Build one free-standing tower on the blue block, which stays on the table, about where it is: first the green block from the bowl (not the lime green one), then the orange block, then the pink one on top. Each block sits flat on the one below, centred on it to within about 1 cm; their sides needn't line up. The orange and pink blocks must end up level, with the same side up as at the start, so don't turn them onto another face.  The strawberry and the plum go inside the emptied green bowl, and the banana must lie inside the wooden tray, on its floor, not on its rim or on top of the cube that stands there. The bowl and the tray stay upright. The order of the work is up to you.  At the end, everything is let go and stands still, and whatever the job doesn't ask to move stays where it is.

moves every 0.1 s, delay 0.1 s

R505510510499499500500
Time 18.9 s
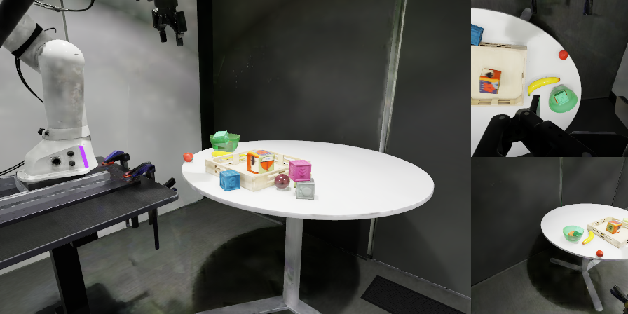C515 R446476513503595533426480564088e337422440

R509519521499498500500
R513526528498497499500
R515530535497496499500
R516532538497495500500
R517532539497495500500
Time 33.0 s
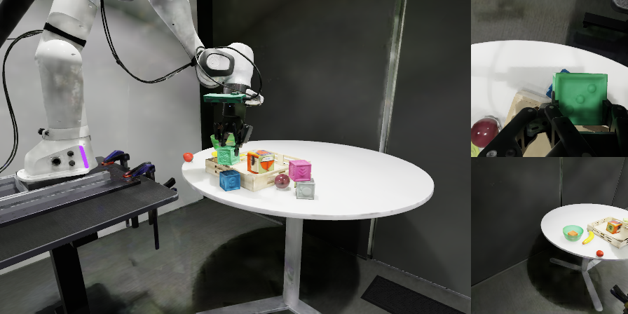C515 R495562479488597477413501550048e412423496

R505494502
R503496501
R501499501
hold
R499501502
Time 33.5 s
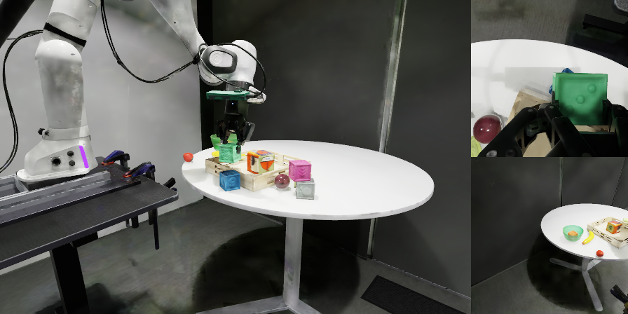C515 R497561479487596477413499548048e412423496

R499501503
R499501502
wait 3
R499509501
R499516502
R499521502499501499490
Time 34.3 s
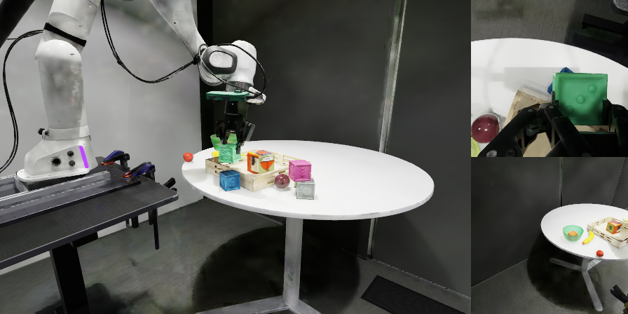C515 R496561479486596478412498548048e412423496

R500519501
R502518501
R503516501
R504515501
R504514501
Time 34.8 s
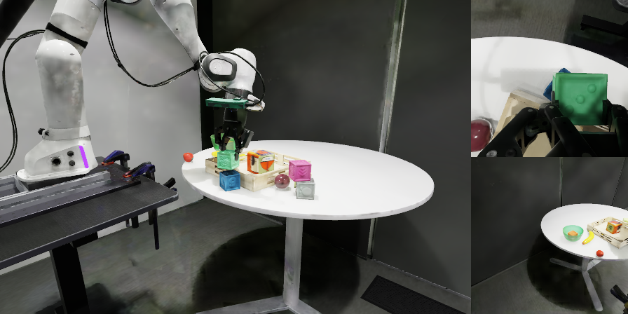C515 R495567480485596477412498548048e415426498

R504511500
R504510500
R505511500
R505510501
R505509501
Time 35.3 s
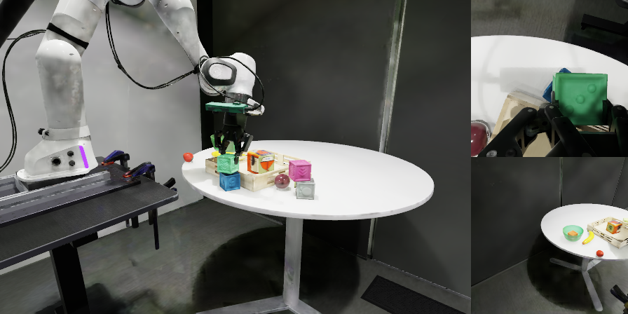C515 R495570480485596477413498548048e416427499

R505506501
R505504501
R505503501
R506503501
R504503500
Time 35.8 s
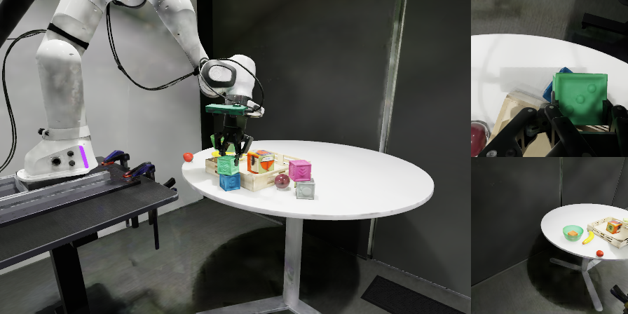C515 R495571480486596477413499548048e417428499

R502502500
R502502500
hold
hold
hold
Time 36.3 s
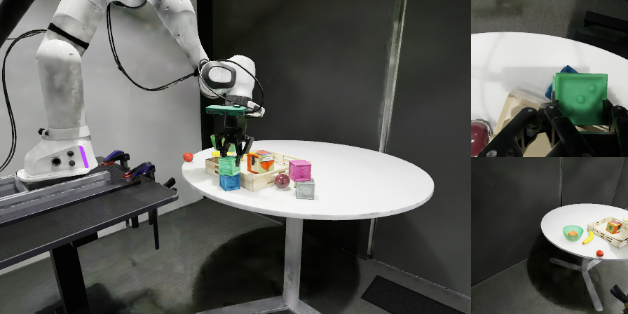C515 R496572480487596477413500549048e417428499

hold
hold
R500499500500500500524
R500499500500500500524
R500499500500500500524
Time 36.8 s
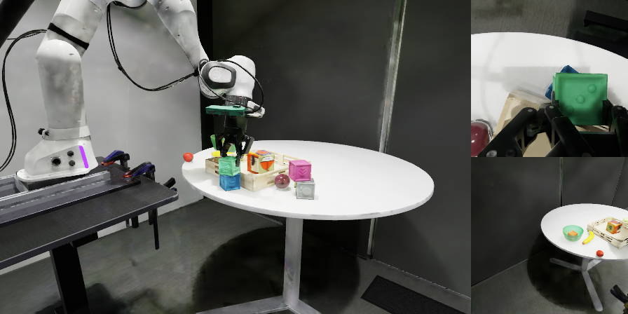C515 R496572480487596477413500549051e417428499

R499499500500500500517
R499499500500500500508
hold
R499489500
R499479501
R499470504
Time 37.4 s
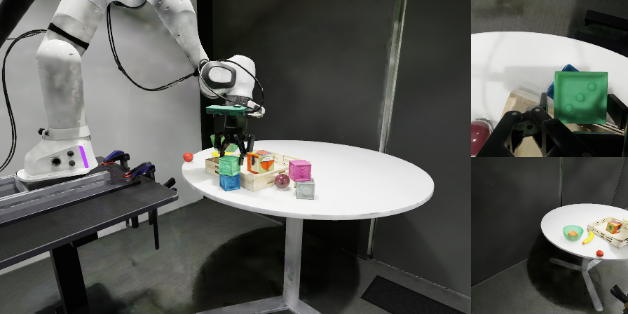C515 R497572480488597477413500549072e417428499

R497463506
R494463510
R492467514500500501500
R490472523
R488475531500501501500
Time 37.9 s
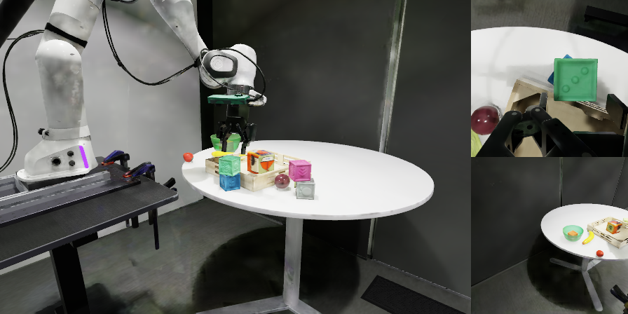C515 R499563484489597479413501550072e413424498

R487480539500502501500
R487484544501502501500
R488487547501502500500
R489490536
R489493536501502501513
